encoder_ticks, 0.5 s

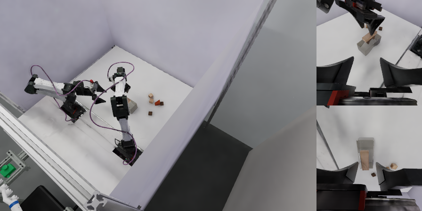R joints 44 112 101 -64 -14 -44, 282 -11 147, 1 34 -94, 100 0 1, 59. L joints -55 36 14 6 -7 -2, 180 89 156, 65 -71 -26, -73 -68 1, 90. Camera -210 -711 1301, 42 31 -85, 59 -81 0
2548,3321,3194,1316,1893,1547,59,1424,2458,2211,2121,1968,2020,90

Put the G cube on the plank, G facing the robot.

2429,3407,3356,1204,1874,1472,54,1424,2458,2211,2121,1968,2020,91
